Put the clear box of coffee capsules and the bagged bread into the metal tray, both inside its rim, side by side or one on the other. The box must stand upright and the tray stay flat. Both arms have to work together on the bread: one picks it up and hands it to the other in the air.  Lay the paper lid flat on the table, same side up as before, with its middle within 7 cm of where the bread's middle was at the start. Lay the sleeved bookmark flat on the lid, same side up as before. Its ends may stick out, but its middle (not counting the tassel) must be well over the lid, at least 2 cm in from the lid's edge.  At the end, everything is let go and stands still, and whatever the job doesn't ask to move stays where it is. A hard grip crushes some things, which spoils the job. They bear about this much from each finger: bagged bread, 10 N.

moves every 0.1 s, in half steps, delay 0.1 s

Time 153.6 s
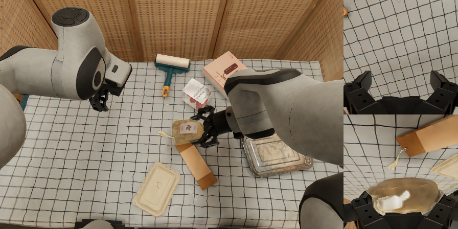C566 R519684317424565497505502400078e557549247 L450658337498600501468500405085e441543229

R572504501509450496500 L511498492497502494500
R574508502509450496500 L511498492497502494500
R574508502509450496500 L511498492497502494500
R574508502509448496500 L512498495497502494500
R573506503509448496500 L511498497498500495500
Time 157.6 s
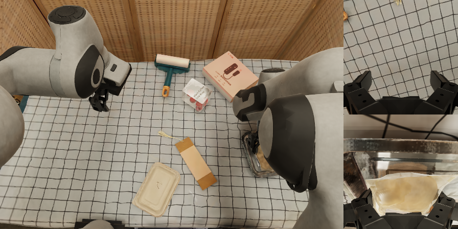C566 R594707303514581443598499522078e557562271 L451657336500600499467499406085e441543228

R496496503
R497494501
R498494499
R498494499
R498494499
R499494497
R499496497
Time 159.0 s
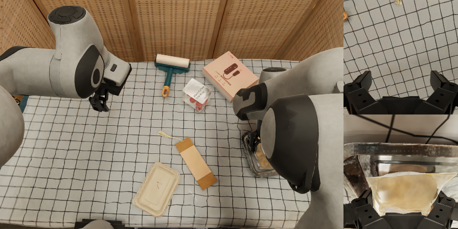C566 R593707304512582444598500522078e558562270 L451657336500600499467499406085e441543228

hold
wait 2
R500498500500500500507
R500498500500500500507
R500498500500500500507
hold
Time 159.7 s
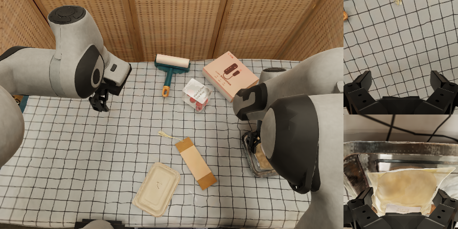C566 R593707304512582444598500522084e558562270 L451657336500600499467499406085e441543228

hold
hold
hold
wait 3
R499480497 L511516476497508494474
R498460495 L523530453492514489474
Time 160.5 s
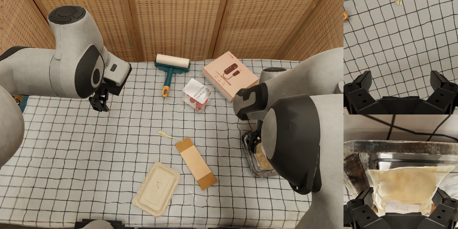C566 R593707304512582444598500521085e558562270 L451657336500600499467500406085e441543228

R499430497 L532542433489520483477
R502408501 L536548422488522480491
R485402519507518492500 L535546419489524478500
R469408536512538486500 L533544418489524478500
R445422554516562479500 L532542420489524478500
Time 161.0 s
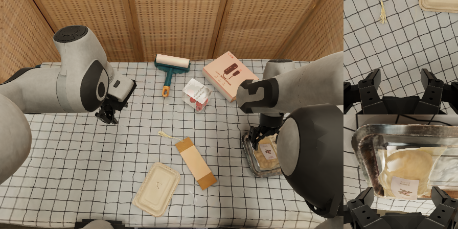C566 R591695305509582444598501518085e560556263 L458666324509599491458496410059e441543227

R422436572520578477500 L534542421489524478500
R407446584521586477500 L536542422490524476500
R402452588520590477500 L538542423490526476500
R401460585519590478500 L538542423490526476500
R405466583519592478500 L537542424490524476500
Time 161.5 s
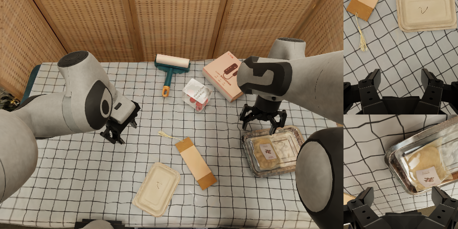C566 R579684315497588453596491476085e560552255 L464674310519597482447494416059e440543225

R408478582520592479500 L537542424490524476500
R412488582521594477500 L538544425490524476500
R414498578523594478500 L537546427490524476500
R416504575523594478500 L539548428487524477500
R417510569523594478500 L539550432489522478500
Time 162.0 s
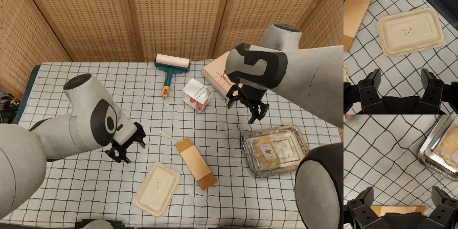C566 R562679331487595472562486423085e558550252 L471682294528591471434496425059e439543226

R417512564522594480500 L540554435488522480500
R415512563524594481500 L536552442492516485500
R415510563524594481500 L533552447494510490500
R417510564523594483500 L524538468497506494500
R420512563524592481500 L518526484497506496500
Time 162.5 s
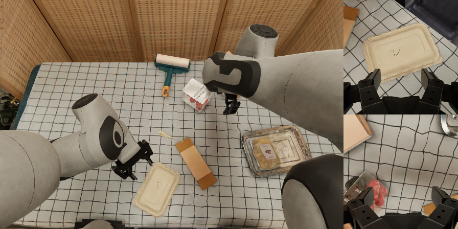C566 R548680343490599492513493401085e554550251 L476689282533587464428499431059e440543228

R425514566523592478500 L513514498499504497500
R431520572522590476500 L512510507
R437526575521586475500 L512510507
R439528583521580475500 L512510507
R446528587516556479500 L511510506
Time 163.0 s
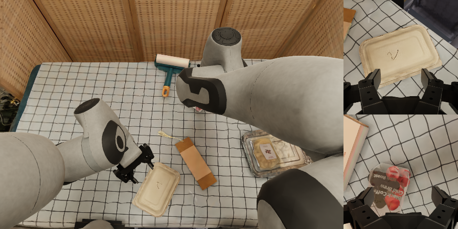C566 R531679353501600509453509412085e547552251 L477691279533587464427499431059e440543229

R448526588511532483500 L509508505
R470524572507516488500 L508504507
R488520555504508489500 L507502508
R499516536503506490500 L503498506
R502514526502506492500 L503498504
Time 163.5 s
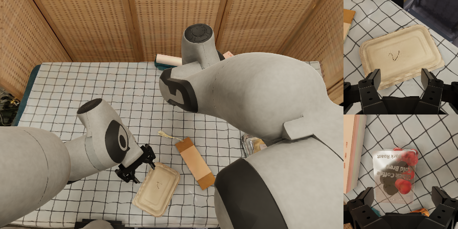C566 R523681361508599513439515422085e539556256 L478692279533587463426499432059e441543232

R503512520501506494500
R503512520501506494500
R501512519501504494500 L499498497
R499510515501502494500 L499498497
R498508508 L499498497
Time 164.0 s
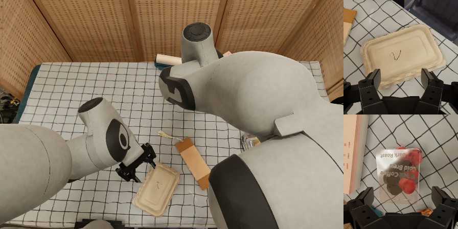C566 R524682363509599513438516424085e538557258 L478692280533586463426499432059e441544233

R498504504 L499498497
L499498497
R502494496 L499498497
R505494496 L497498496
R503494495 L497498496
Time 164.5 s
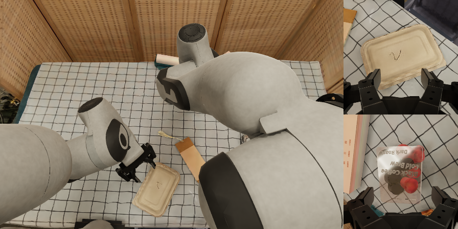C566 R523683365512598514438518424085e535559259 L478692280534586463426499432059e441544233

R501494494 L497498496
R498494495 L497498496
R498496495 L497498496
R498494495 L497498496
R498496495 L497498496
R498496495 L499498497
R498496495
R498498495
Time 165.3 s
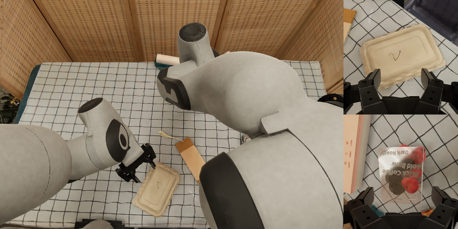C566 R524683365512598514438518424085e535559259 L478692280533586462426499432059e441544233

R499500493
R499502493
R499502493
R500502496
hold
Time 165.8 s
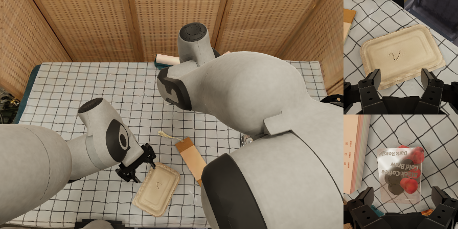C566 R524683364512598514438518424085e536559258 L478692280533586462426499432059e441544233

hold
hold
hold
hold
hold
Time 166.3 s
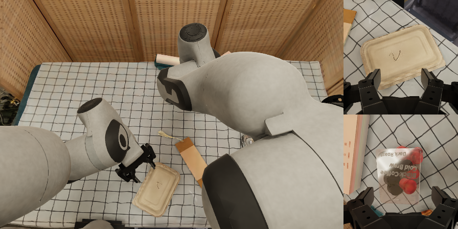C566 R524683364512598513438518424085e536559258 L478692280534587463426499432059e441543232

hold
R506520506
R510538507500496500500
R513548509
R515554515
R514556524
R512556527
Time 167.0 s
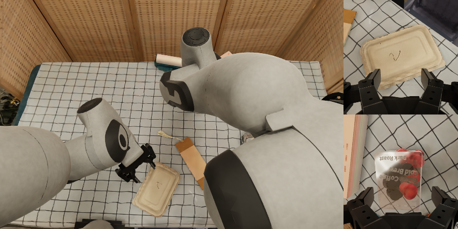C566 R525686364511598514438517424085e537559260 L478692280534586463426499432059e441543232

R506546526
R504544530
R502540530
R501538532
R499534531
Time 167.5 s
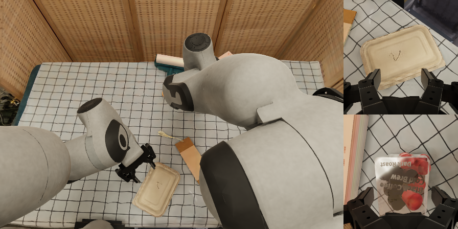C566 R528691364512598514439518423085e536561263 L478692280534586463426499432059e441543232

R497534530
R495536529
R494538528
R495540527
R495536527
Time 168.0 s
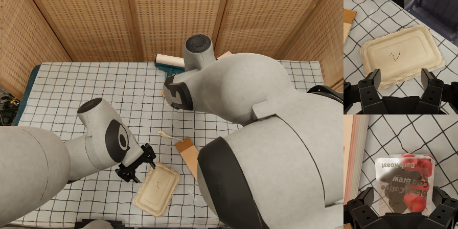C566 R529694365512598514439518423085e535563264 L478692280534586463426499432059e441543232

R495530527
R493524526
R493522526
R494522524
R494522524
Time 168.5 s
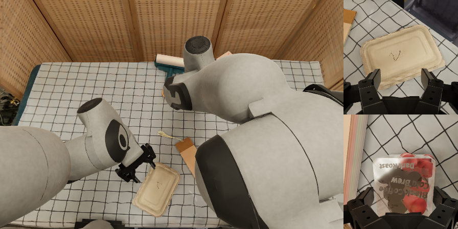C566 R529695366512598514439518423085e535564266 L478692280534586463426499432059e441543232

R496522520
R499518515
R500512509
R501504503
R501496498
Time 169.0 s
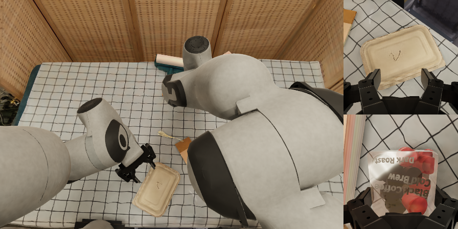C566 R528699369511598514439518422085e533567268 L478692280534586463426499432059e441543232

R502492496
R502490496
R503490495
R503492495
R501492494
R501492494
R499492493
R499494493
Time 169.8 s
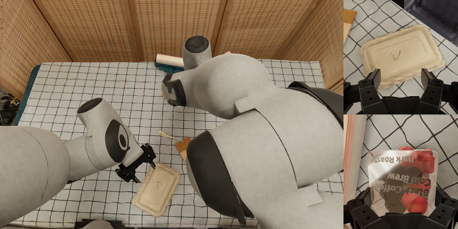C566 R528699370512598514439518423085e533568269 L478692280534586463426499432059e441543232

R499496493
R500498491
R501500489
R500502491
R499502493
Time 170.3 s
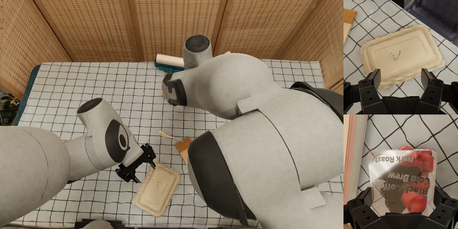C566 R528698369511598514439518423085e533567268 L478692280534586463426499432059e441543232

hold
hold
hold
hold
hold
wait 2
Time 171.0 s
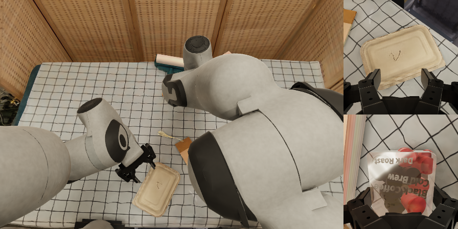C566 R528698369511598514439518423085e533567268 L478692280534586463426499432059e441543232

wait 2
R502504501493500505500
R500506500484500512500
R499508502479500518500
R498508508474500522500
R496504516483500518460
R496504520491500513460
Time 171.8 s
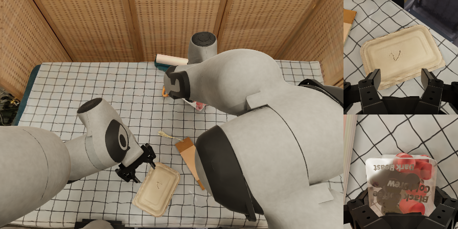C566 R528699366505600503439505421084e536567270 L478692280534586463426499432059e441543232

R493506521496500507460
R490510518498500504465
R489510517500500504465
R491510520501500503465
R496510520
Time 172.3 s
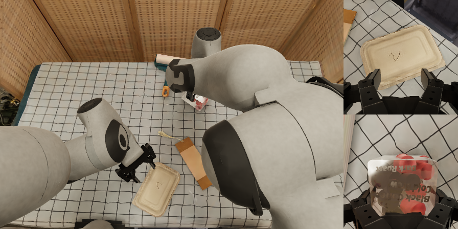C566 R528698366501600500439501421078e538567271 L478692280534586463426499432059e441543232

R499510518
R502510513
R502510508
R501478503
R502446501
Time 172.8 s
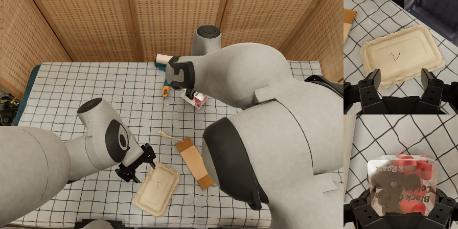C566 R527698368500600500438500421078e538568272 L478692280534586463426499432059e441543232

R501414498
R503386495
R519376481501502498490
R535376465499504497490
R567402439500512496490
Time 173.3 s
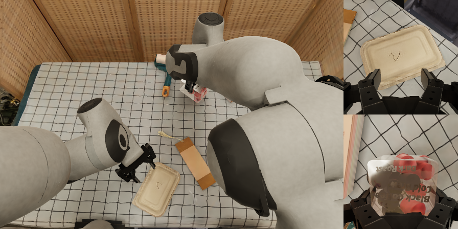C566 R527688371498600500438499421078e540565269 L478692280534586463426499432059e441543232

R594430415499522493490
R618458391499528493490
R631474376499532493490
R633478372501534494490
R630478370502534496490
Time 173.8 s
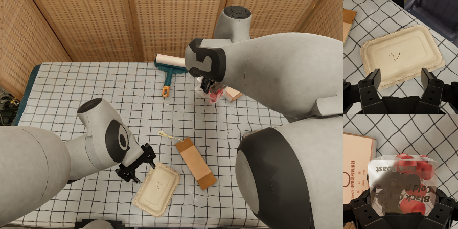C566 R544680363499600499429498430078e547557261 L478692280534586463426499432059e441543232

R624478372504534497490
R622476373504534497490
R617478372504534497490
R613480375504532500490
R611480376504532500490
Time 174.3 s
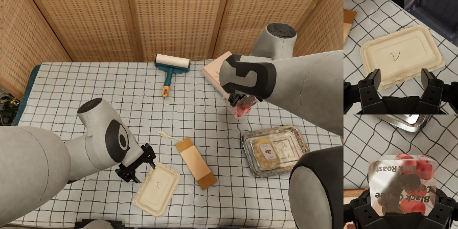C566 R569679346501600498416499445078e558550250 L478692280534586463426499432059e441543232

R608482377504532500490
R607484378504534500490
R602486380504532500490
R598488383506532501490
R596488386506532501490
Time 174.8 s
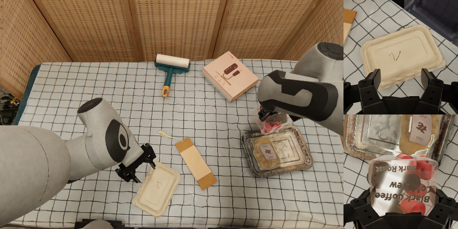C566 R595678329501600497407500463078e567546239 L478692280534586463426499432059e441544232

R592490389506532501490
R591492390506532501490
R569506407506526501490
R545520426504520500490
R509540450504512500490
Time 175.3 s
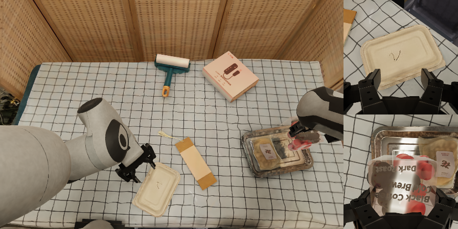C566 R618678312500600498402500482078e573545231 L478692280534586463426499432059e441544232

R487556470
R477570480
R475580487
R480582487
R481578485
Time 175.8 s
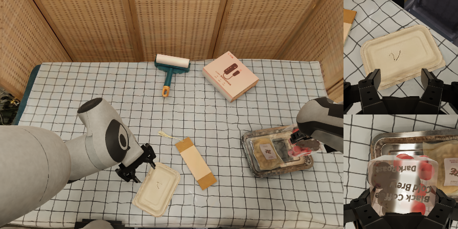C566 R620685309499600501401499487078e573546235 L478692280534586463426499432059e441544232

R481572485
R479568484
R478548486
R483532486
R487516486
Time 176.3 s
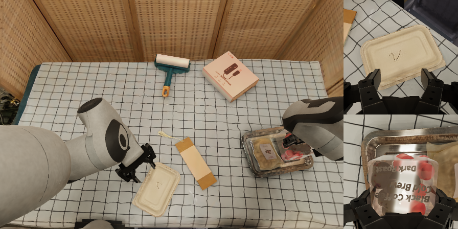C566 R619697308500600499401500486078e570549248 L478692280534586463426499432059e441544232

R488504489
R488500489
R487500491
R487500491
R485500490
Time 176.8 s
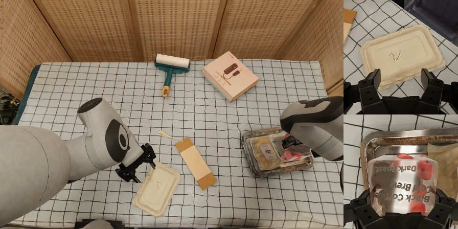C566 R619698308501600499401501486078e570550249 L478692280534586463426499432059e441544232

R486500492
R488498493
R488498493
R488498493
R489498496
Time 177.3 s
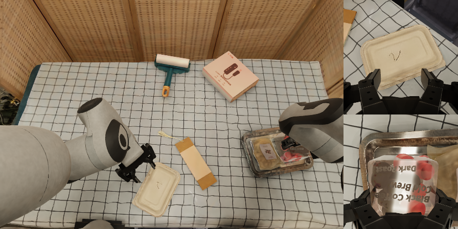C566 R618698307501600500401501486078e570550249 L478692280534586463426499432059e441544232

R492498498
R496498500
hold
hold
R501498503
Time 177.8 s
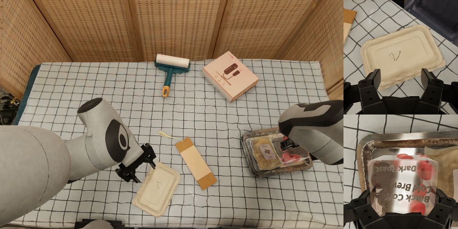C566 R617698306500600500401500486078e570549248 L478692280534586463426499432059e441544232

R501498503
R503498504
R503498504
R503498504
R503498504
R503498504
R504498505
R505498503
R505498503
R506500501
R504500500
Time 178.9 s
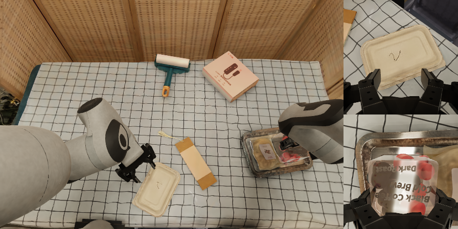C566 R616698307500600500401500485078e570549248 L478692280534586463426499432059e441544232

R504500500
R504502500
R503502499
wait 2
R501502498499500497514 L520506479491498491500
R501502498499500497507 L543512459483494482500
R501502498499500497507 L554516447478494477500
R501486498 L560522439476496473500
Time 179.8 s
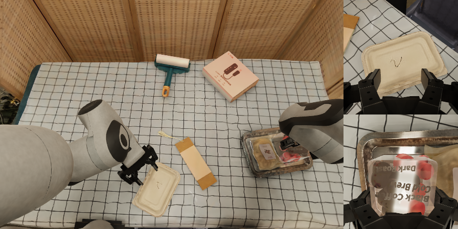C566 R617698307500600500401500486083e570549247 L482692277538583460429499430059e442544234

R500470496 L561526438475496471500
R497462496 L558524443477496471500
R490446497 L562524445477494471500
R489436496504500505500 L565524444475494471500
R487436495503500506500 L563522448479494472500
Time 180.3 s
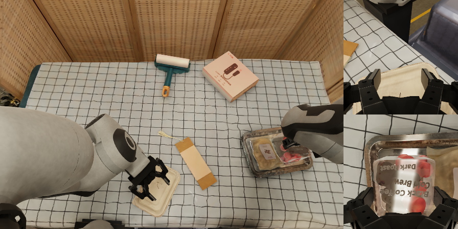C566 R618694307503600498401503486085e571548243 L493695265553568450432499426059e446546245

R486424504505500507500 L554526454481496476500
R488412514504498505500 L548528462485498478500
R493410521 L540528472489498483500
R497408535 L529530484494500485500
R498410545 L520532493499500490500
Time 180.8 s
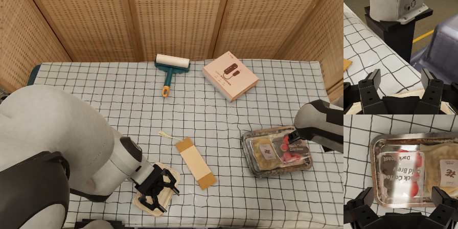C566 R617681309501600499401501485085e574545229 L501699256563555445435497424059e451551257

R499418547 L513530498499502493500
R499440536 L509522500501502494500
R499450531 L507520504503502495500
R498458524 L506518506505502496500
R497462523 L504518505505500496500
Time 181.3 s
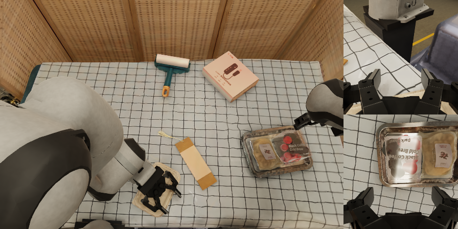C566 R617669317500600500401500485085e575544225 L503704255564552443435496424059e453555264

R497464521 L503516504506500497500
R497468519 L503516504506500497500
R493472517 L501516503506502497500
R492474514 L500514504506502497500
R491476513 L502514505506502497500
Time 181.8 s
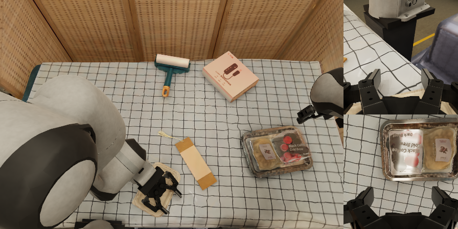C566 R618664320501600500401501485085e574544225 L503705255564552443435497424059e454556267

R491478513 L502514505506502497500
R491478513 L502514505506500497500
R490484510 L500512504505500498500
R489488508 L500510504505500498500
R488492505 L500508504505502498500
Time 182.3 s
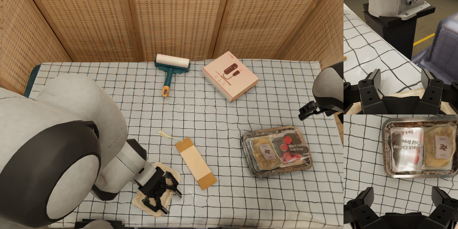C566 R618661322502600500401502485085e574544225 L503706255564552443435497424059e455557268

R488494505 L502508505506502497500
R488494505 L502506505506502497500
R489494503 L501506503505500498500
R492496502 L501504503
R496496500
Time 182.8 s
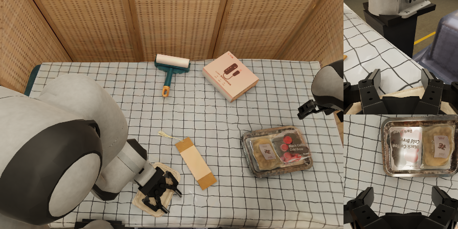C566 R617661323502600499401502485085e574544225 L503707256564552444435499424059e455558268

hold
hold
hold
hold
hold
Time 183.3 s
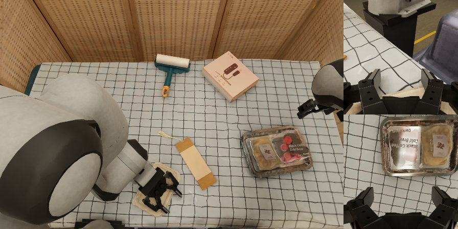C566 R617660323501600500401501485085e574544225 L503708256564553444435499424059e455558269

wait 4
L497504501
L494510503
L486516513500504500500
L480522521
L469520536500508500500
